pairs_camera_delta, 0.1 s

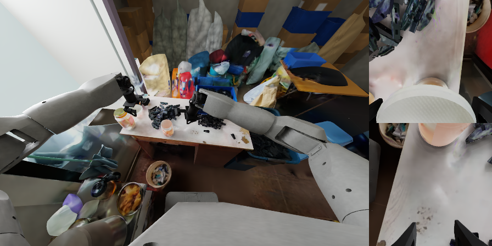R 19 -15 698, -29 54 79, -18 -84 51, 37. L -313 -85 688, 1 58 82, -16 81 -57, 88. Camera 714, -1 -57 -82

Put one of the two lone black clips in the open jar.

R: position x=+114 y=+25 z=+20 rotation rx=-1.8 ry=-2.8 rz=+15.8 grip=+1 | L: position x=+0 y=+0 z=+0 grip=-15
